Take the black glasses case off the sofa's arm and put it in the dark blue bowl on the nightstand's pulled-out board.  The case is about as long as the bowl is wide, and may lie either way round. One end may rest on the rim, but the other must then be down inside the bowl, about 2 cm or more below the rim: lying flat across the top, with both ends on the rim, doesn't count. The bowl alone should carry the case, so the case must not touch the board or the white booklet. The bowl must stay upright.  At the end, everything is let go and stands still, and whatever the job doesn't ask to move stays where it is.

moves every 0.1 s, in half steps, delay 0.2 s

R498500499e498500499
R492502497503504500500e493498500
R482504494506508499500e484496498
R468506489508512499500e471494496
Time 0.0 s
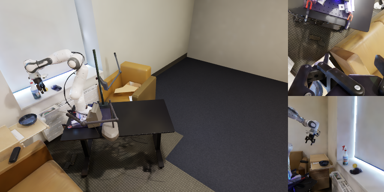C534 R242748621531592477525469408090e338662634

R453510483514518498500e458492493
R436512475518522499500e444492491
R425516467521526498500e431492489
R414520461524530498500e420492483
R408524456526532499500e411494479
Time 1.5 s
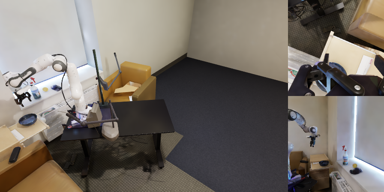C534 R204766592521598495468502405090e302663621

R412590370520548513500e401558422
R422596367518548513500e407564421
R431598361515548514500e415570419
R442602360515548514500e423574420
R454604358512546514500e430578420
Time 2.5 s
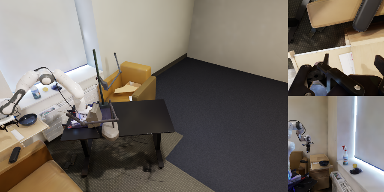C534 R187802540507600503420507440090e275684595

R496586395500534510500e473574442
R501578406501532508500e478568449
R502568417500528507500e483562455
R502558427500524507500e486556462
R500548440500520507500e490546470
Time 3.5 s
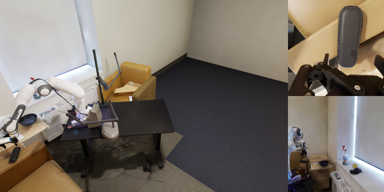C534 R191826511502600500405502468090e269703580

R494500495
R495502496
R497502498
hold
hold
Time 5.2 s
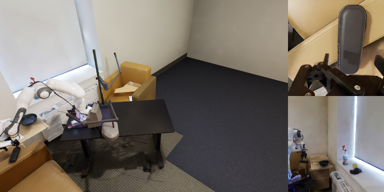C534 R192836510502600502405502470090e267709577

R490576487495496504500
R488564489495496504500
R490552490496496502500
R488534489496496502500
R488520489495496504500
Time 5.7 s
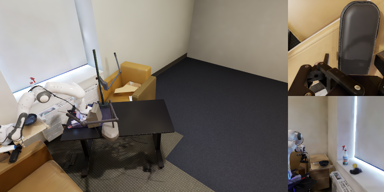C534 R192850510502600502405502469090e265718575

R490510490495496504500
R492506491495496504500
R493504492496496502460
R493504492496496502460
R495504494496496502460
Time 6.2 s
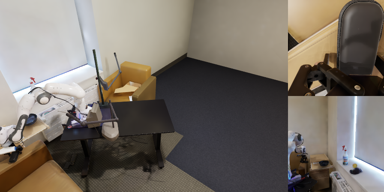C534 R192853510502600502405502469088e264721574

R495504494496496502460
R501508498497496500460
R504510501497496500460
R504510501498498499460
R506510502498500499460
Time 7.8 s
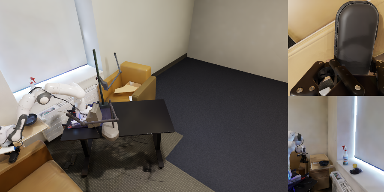C534 R189851508499600500406500467058e264720574

R516350539504502495490
R511368576505502494490
R504374608505502494490
R505404596503502492490
R512430574502502494490
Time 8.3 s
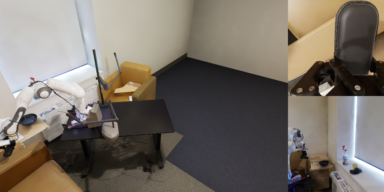C534 R187829510498600499406497466058e267707578

R522452544502502494490
R529466522502500494490
R526470512
R521468508
R517468508
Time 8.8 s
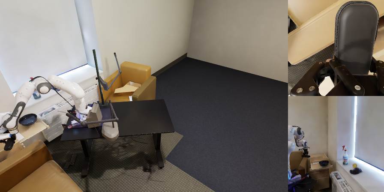C534 R186823519499600500406499467058e268699584

R512474507
R509484504
R504496501
R501504498
R498508499
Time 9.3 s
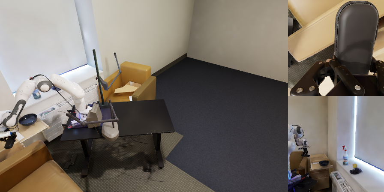C534 R188818521500600500406500467058e270695585

R497508498
R495506496
R494504495
R492504497
R492504497
R492504497
R492504497
R492504497
R491502496
R492502497
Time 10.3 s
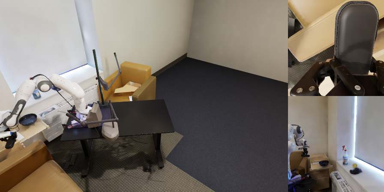C534 R189819521501600500406501467058e270695585

R494500498
R497500498
hold
hold
hold
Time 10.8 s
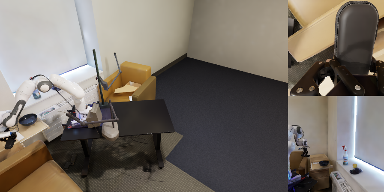C534 R188819520501600500406501467058e270696585

hold
R477498538503504502490e494498511
R421492633515510506490e476492542
R358480768530518510490e455486587
R377482742528516509490e459486582
R368468831537522507490e456480612
R425468728526516505490e476480579
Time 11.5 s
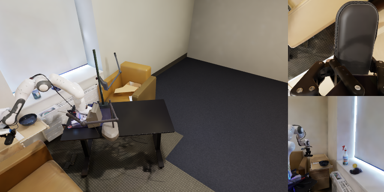C534 R176819539497600507404499471058e267696590

R430456787536518505490e483474597
R467460698528514503490e494474568
R472454738532516501490e496472579
R487458705528516503490e501474568
R501464643522512501490e506476549
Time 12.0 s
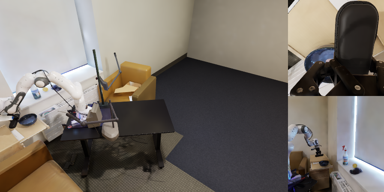C534 R156815591495597525402500482058e259695606

R512474574514508501490
R522480521508504499490
R524482498507502500490
R522482497507502500490
R522482504507502500490
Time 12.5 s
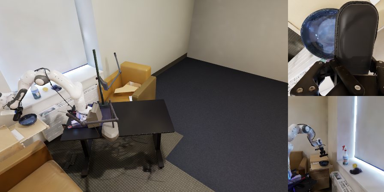C534 R152813612496594533401500487058e258694614

R520484507
R515488506
R510494507
R504500505
R500504503
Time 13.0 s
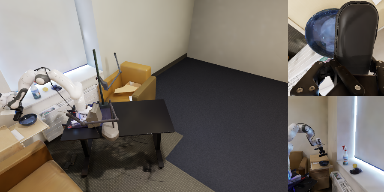C534 R155810612496593536401501487058e259692613

R497504500
R496504499
R494502498
R494502498
R494502498
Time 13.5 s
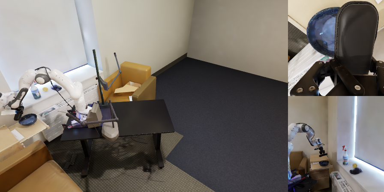C534 R156810613496593536401501488058e260691614

R494502498
R494502498
R494502498
R501524518
R507546538
R512562551
R516574559
R517578558
R516576552
R515574546
R512580541
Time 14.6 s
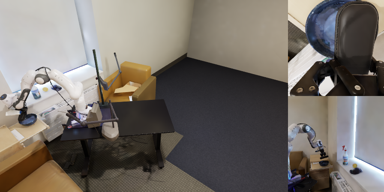C534 R158820622497593536401501488058e258693617

R511586538
R506570529
R502562521
R498552513
R494540508
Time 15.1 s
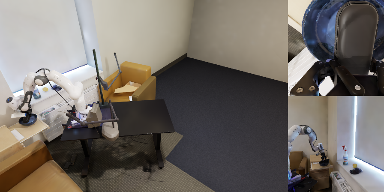C534 R162834628497593535401502487058e254698619

R491532506
R488524506
R487518508
R487514508
R487510508
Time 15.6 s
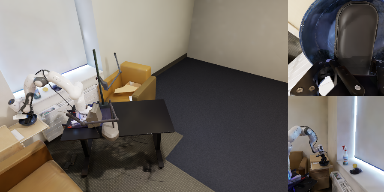C534 R163840629498594535401502487058e252701619

R485508506502502504532
R485508506502500504532
R485508506502500504532
R488508506503500502524
R493506502502500501514
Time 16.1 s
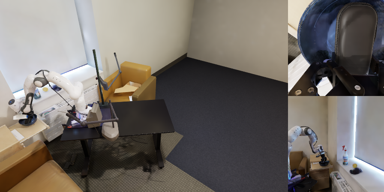C534 R162841629497594535401501488071e252702619

R496504499
hold
hold
hold
hold
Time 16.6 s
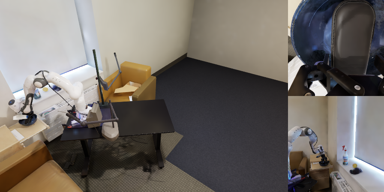C534 R161842630496593536401500488090e251703618

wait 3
R506474489
R506448479
R509404464
R515366449
R527342443
R538334439499502494500
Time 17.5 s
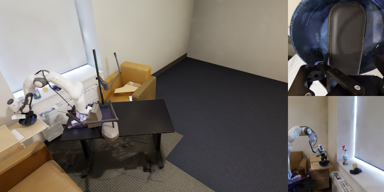C534 R158836627494593536401498487090e253700618

R544382458498502493500
R545432476497502490500
R543476492497502490500
R539498501497500490500
R534504501497500490500
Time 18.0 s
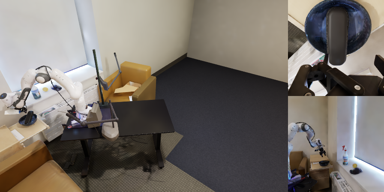C534 R158813619492593537401496488090e261689616

R530500500496500492500
R523494500498500493500
R516490499
R508488499
R504492498
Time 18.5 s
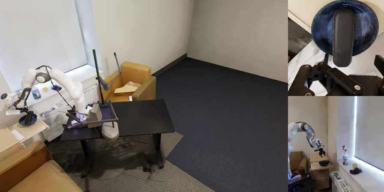C534 R161815619495593536401500488090e262688616

hold
hold
R500504500
R497504500
R497504500
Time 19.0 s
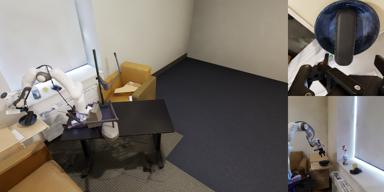C534 R163813619496593536401501488090e263687616

R496502499
R496502499
R496502499
R496502499
R496502499
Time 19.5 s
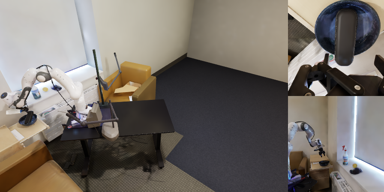C534 R163813619496593536401501488090e263687616

R496502499
R496502499
R496502499
R496502499
R496502499
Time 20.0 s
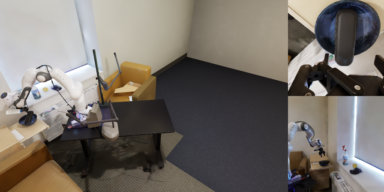C534 R163813619496593536401501488090e263687616

R496502499
R496502499
R496502499
R496502499
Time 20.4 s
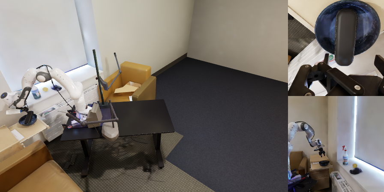C534 R163813619496593536401501488090e263687616

R496502499
done
